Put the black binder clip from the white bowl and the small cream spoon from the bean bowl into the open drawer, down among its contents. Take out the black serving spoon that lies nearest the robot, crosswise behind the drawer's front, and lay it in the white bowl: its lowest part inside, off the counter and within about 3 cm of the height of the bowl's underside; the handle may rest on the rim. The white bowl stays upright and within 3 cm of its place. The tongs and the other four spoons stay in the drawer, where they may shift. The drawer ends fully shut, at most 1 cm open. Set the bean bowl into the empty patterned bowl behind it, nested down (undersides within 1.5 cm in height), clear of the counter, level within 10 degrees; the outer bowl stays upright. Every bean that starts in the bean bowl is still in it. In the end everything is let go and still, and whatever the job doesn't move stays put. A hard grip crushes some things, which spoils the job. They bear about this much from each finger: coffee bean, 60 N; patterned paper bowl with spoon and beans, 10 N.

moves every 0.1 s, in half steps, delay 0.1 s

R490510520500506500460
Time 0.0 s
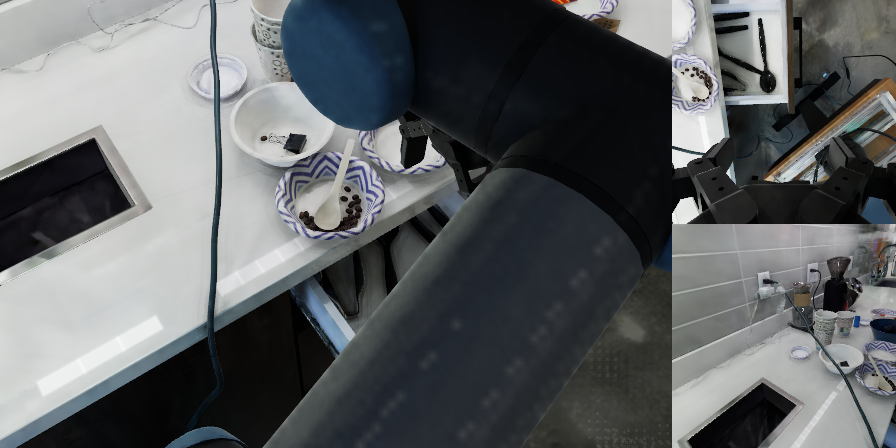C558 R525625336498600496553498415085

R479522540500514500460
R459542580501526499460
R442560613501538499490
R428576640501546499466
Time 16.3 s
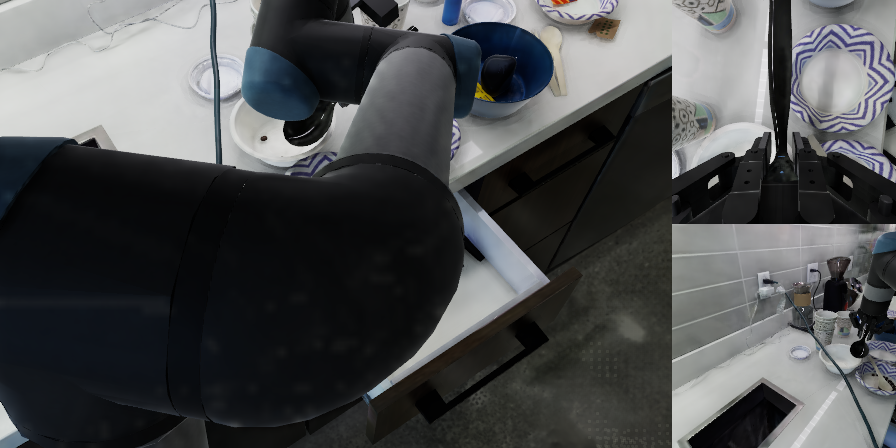C558 R500674419514595529565513426019

R445570545533496487490
R460578520525498490490
R470576503517498494490
R480558498510500495514
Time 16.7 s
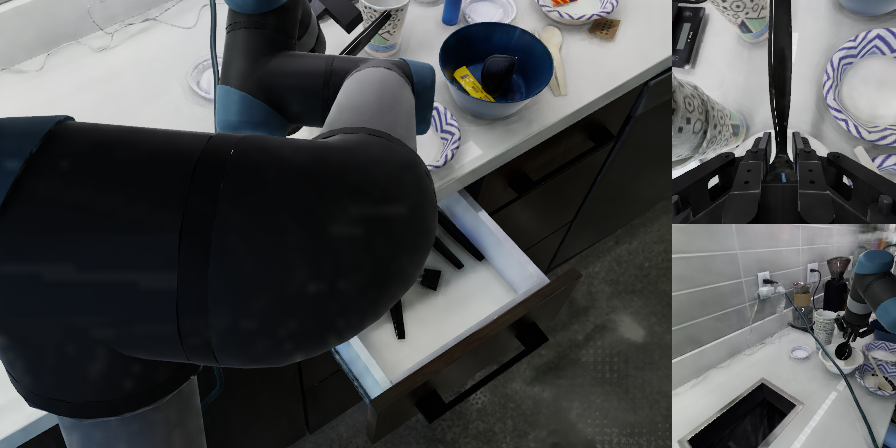C558 R494680424518590540567519428019

R487538496504500498509
R491524498501500499509
R496514499500500500509
R497510500500500500506
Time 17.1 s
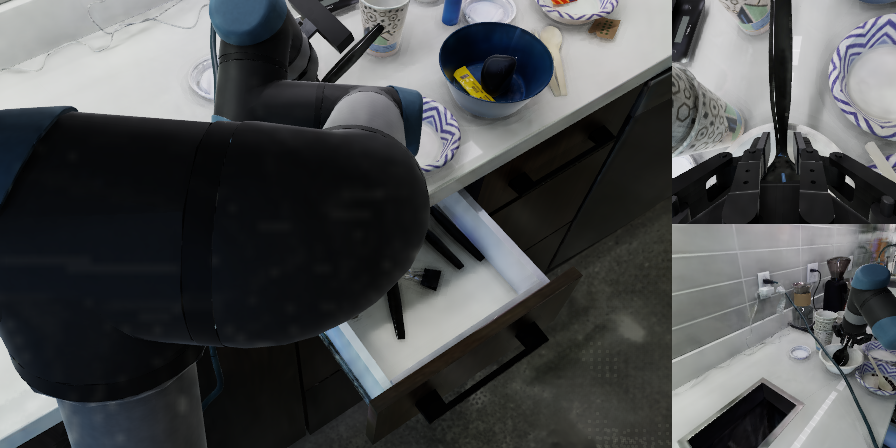C558 R492685424519588543568520429026

R497508500
R497508500
R497506500
hold
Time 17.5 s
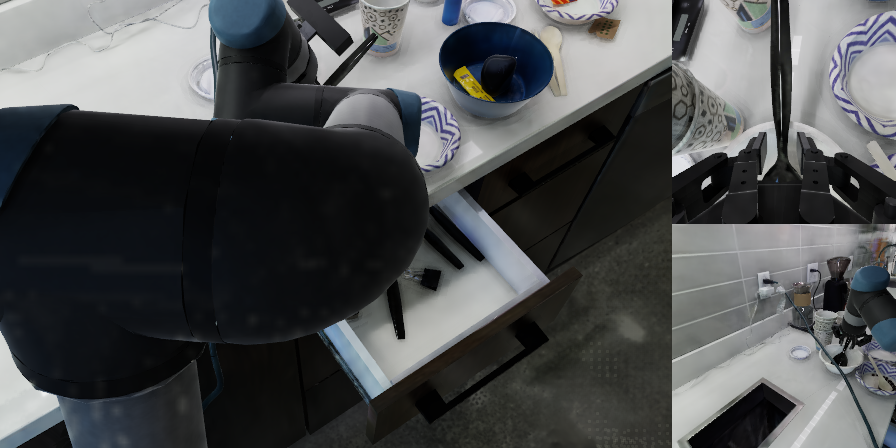C558 R492686424519588543568520429028

hold
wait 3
R500480489500498500500
R496462478497498500500
R502446450487484502500
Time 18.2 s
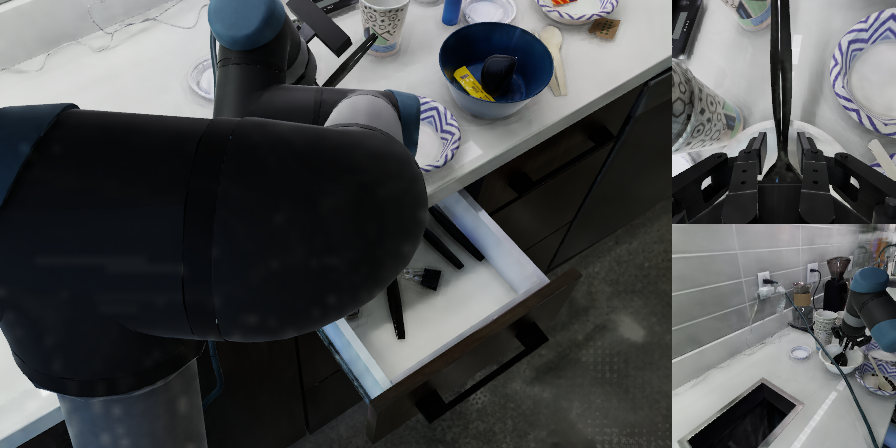C558 R492686423519588543568520429028

R510434427475472504500
R527442403458452505500
R542452384444436508500
R553464375435426508500
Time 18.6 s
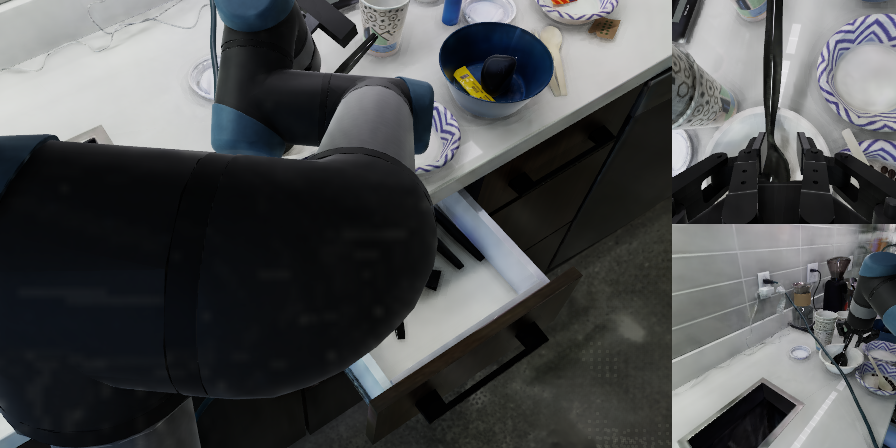C558 R493680414513594533577512437028

R560472373433422511500
R555476390441430511500
R547478407451442509500
R533482438466460507500
